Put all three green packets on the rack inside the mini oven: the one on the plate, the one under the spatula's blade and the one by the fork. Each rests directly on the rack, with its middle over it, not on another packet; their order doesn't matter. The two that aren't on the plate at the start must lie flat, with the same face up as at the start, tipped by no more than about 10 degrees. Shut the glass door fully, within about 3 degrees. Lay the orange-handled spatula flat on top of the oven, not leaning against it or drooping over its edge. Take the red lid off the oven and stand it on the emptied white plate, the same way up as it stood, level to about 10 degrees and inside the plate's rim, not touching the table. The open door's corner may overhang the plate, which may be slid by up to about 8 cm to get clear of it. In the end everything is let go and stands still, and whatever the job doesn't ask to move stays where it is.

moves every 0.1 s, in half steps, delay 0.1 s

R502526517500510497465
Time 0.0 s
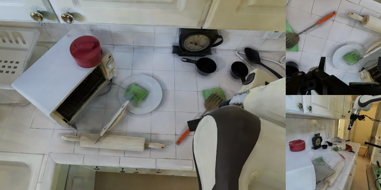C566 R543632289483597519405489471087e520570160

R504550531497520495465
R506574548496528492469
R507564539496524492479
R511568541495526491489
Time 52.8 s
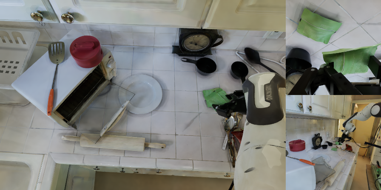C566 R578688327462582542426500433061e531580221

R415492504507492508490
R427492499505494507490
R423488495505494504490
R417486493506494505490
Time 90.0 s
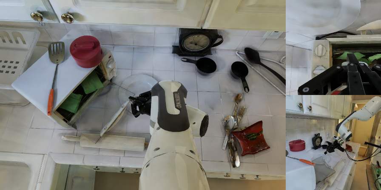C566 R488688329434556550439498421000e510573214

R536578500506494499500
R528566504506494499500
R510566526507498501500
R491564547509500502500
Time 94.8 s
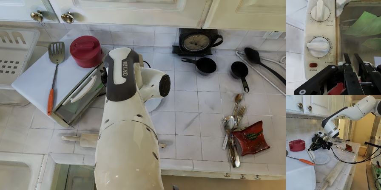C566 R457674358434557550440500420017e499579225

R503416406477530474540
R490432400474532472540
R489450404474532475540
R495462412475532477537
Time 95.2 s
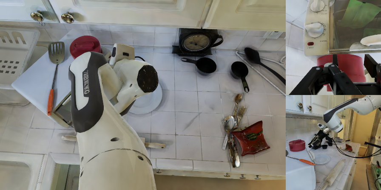C566 R455661351450570552428500430054e500573213

R500466423476532481528
R508476438482526488518
R508470442483530489509
R505464455489536494500
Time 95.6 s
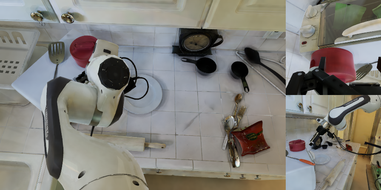C566 R451654345466579550418500443087e502570205

R496456463494544498500
R492456481505546504500
R493456499515544507500
R502466517524540509500
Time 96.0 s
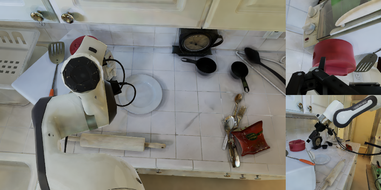C566 R446645345477578558407500463087e503569203

R510476526528536507500
R518492516519524505500
R518498519518522504500
R515496522518520504500
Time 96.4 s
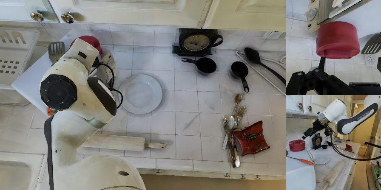C566 R444640349484569571402500478087e502570204

R513492526519518502500
R514494524517516501500
R515496522514514498500
R518496522512512497500
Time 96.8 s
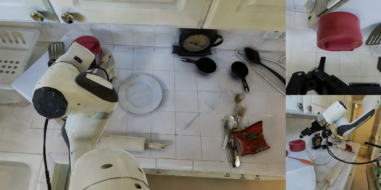C566 R443638352488562577401499485087e502570206

R519498521511512496500
R521498519511512496500
R522498517511514496500
R523500510507512495500
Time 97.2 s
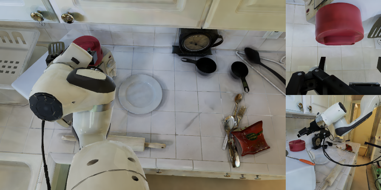C566 R442637355490557582401498489087e501571208

R523502506505508494500
R524504501501506493500
R527506498501506493500
R528508497499504492500
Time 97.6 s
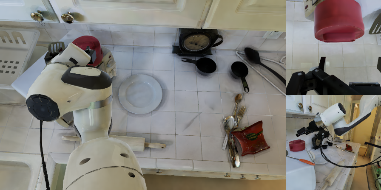C566 R441636357492555583400497492087e500572210

R529508495499504492500
R525506494501502493500
R519506492
R510504490
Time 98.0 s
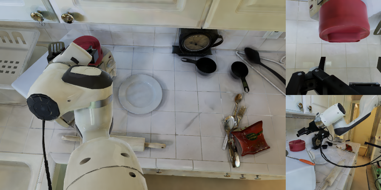C566 R443637358494555584400500493087e500572210

R506502489
R503500490
R502496491
R502496494
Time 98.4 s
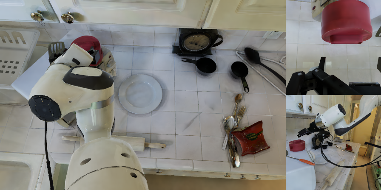C566 R444637357495555583400501493087e500572209

R501498496
hold
hold
hold
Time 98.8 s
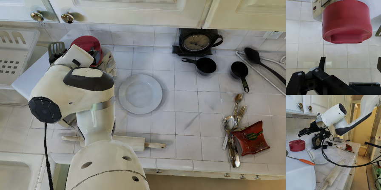C566 R445637356495555584400501493087e501571208

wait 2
R495516526500502500500
R493534551
R491534554
R488540570
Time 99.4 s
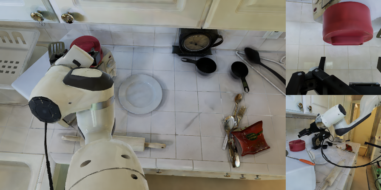C566 R445640358496555583400501495087e500572211

R487540574500502500500
R489536575
R490526561
R491524554
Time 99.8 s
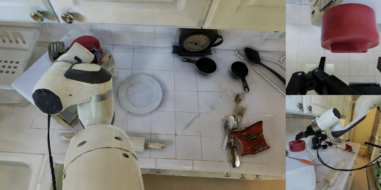C566 R444644364497556583400502496087e497575216

R493520548
R492520545
R493518541
R492518539
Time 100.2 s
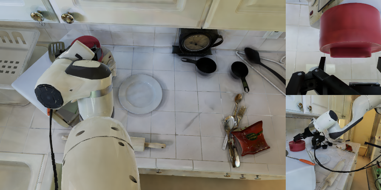C566 R444647368498556583400502497087e495577220

R491518537
R491518537
R493518535502496504500
R492514532502496504500
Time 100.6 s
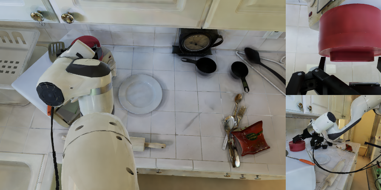C566 R444650370499556583400502498087e494579223

R492510527502494504500
R491506524503494502500
R491504521503494502500
R492502519502494504500
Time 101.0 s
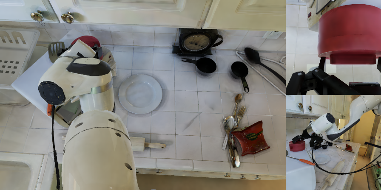C566 R444651371499556583400502498087e493580224

R492504519500494503500
R495504516
R496504512
R497502508
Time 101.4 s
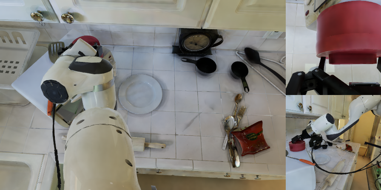C566 R443651373497555583400500496087e493580225

hold
hold
hold
R501500496
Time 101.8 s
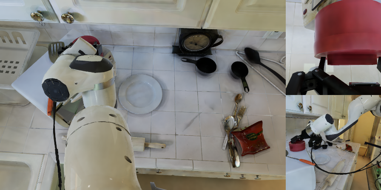C566 R443651374496555583400501495087e493581226

R501500496
R501500496
R501500496
R501502496
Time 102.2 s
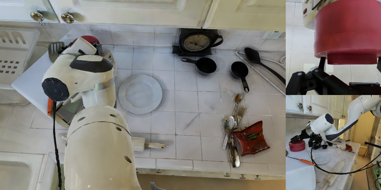C566 R443651374496555583400501495087e493581226

R501502496
R501502496
R501502496500500500460
R501502496500500500460
R501502496500500500460
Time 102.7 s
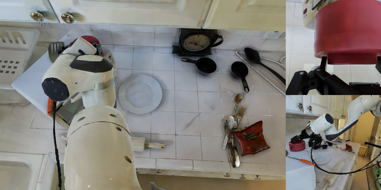C566 R443651374496555583400501495074e493581226

R501500496500500500460
R501500496500500500460
R501500496500500500460
R501500496
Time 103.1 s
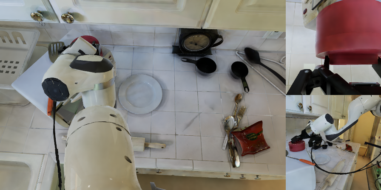C566 R443651374496555583400501495074e493581226

R501500496
R501500496
hold
R513484493
R524468489
R525468491
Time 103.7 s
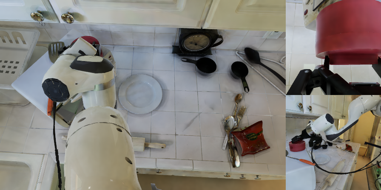C566 R443651373496555583400501495074e493581225

R519472495
R511480499
R504488501
R500492503
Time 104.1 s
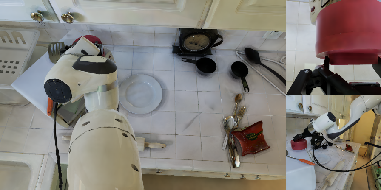C566 R446648372497555583400501495074e495579223

R499490504
R501490506
R501492506
R499494504
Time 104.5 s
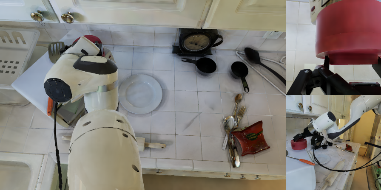C566 R446647372496555583400501495074e495579223

R499496504
R498498503
R498498503
R499500504
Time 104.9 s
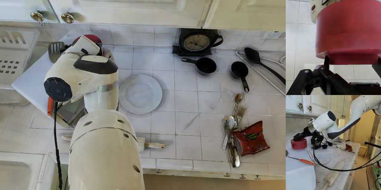C566 R446647372496555583400501495074e495579223

R499500504
R499500504
R499500504
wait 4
R528502494500506500490
R556502483500508500490
R584502475500512500490
R579502468500512500490
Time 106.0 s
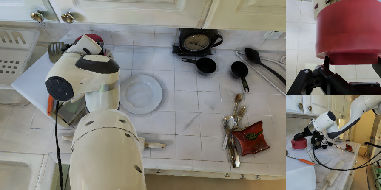C566 R451647373498555583400501497074e496578222

R585498457500512500490
R587496451500512503490
R593496446500514503490
R580498451500512503490
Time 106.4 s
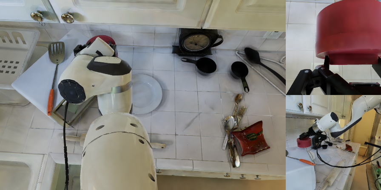C566 R461647371503555583400502502074e499576220

R582504448500514503490
R583510446500516503490
R590516444499518502490
R578512450499516502490
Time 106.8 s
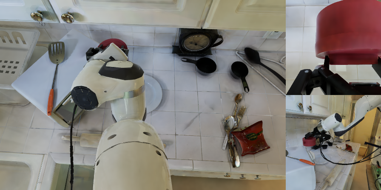C566 R474649366508555583400501509074e502574215

R573526450500520500490
R571540449502526501490
R572554447503530500490
R559546455503526500490
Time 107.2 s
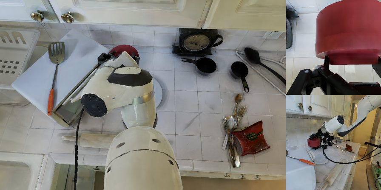C566 R483653362515556582401501517074e504573213

R548552459503526500490
R539560460503528500490
R535572459503532500490
R523562467503526500490
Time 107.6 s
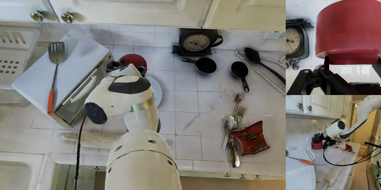C566 R491662358525556579405501530074e504573213

R519568469504526498490
R521574473506528499490
R525582471506530499490
R520568478504524498490
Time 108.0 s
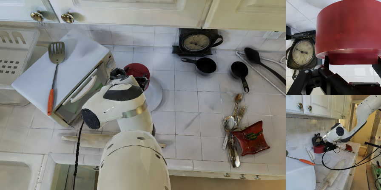C566 R495675353537557574410501544074e501574216

R518570484505520497490
R518572486505520497490
R517572488507518498490
R513580493507514498490
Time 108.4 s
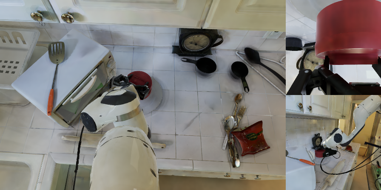C566 R497685351543557570414501552074e498577221

R510584500507510498490
R506562505507506498490
R503538510507504498490
R500518513508502496490
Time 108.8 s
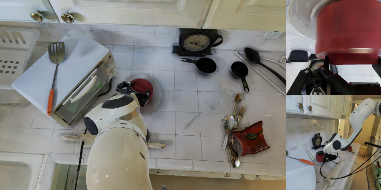C566 R499699350546558567417501556074e495581227

R498500512508500496490
R499498507508500496490
R499498504507500498514
R499498502507500498513
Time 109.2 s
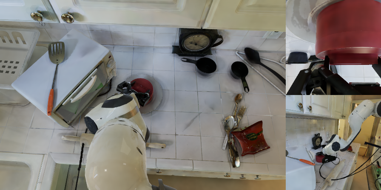C566 R499700351547558567417501556074e494582228

R499498502507500498513
R499496502505500497507
hold
hold
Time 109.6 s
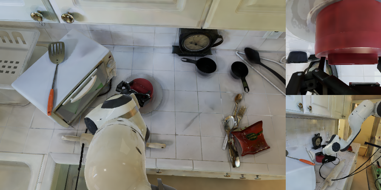C566 R499699351547556568417501556087e494582228

hold
hold
R506500499
R504500498
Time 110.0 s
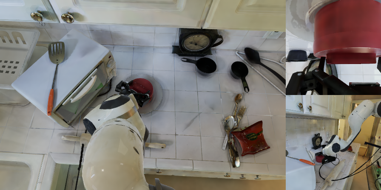C566 R499699351548555569418501557087e493582228

hold
R496468489
R492432481
R496396466
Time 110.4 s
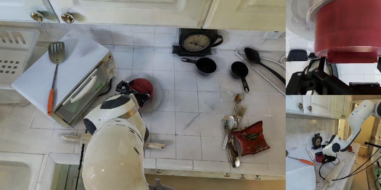C566 R498697352547555569417500556087e494581226

R504370452
R515358436
R524356425
R522398433
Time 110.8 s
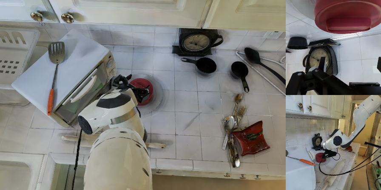C566 R498681350547553570417499556087e498576218

R515440446
R509478459494500501500
R505500471493502499500
R503504480494502498500
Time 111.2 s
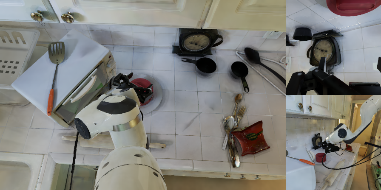C566 R500671344547553570417499556087e503571208

R502500484
R502496488
R502494491
R501492493
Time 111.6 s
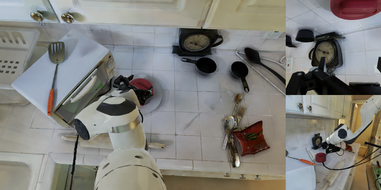C566 R500672343548555569418501557087e503571208

R501494496
hold
hold
hold
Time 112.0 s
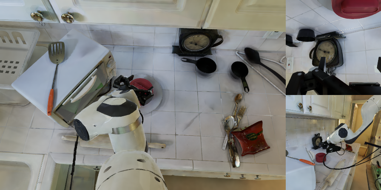C566 R501671342548555569418501557087e504570207

hold
hold
hold
hold
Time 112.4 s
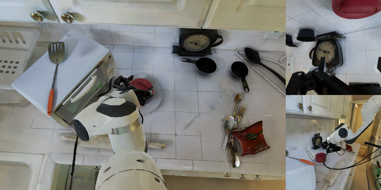C566 R500671342548555569418501557087e504570207

hold
hold
hold
hold
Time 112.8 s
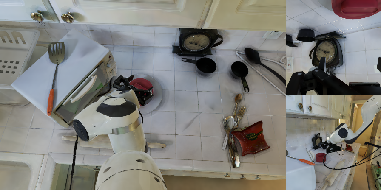C566 R500671342548555569418501557087e504570207

hold
hold
hold
hold
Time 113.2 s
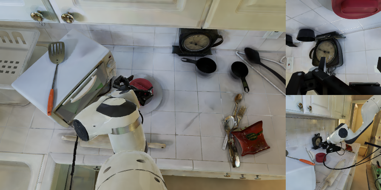C566 R501671342548555569418501557087e504570207

done
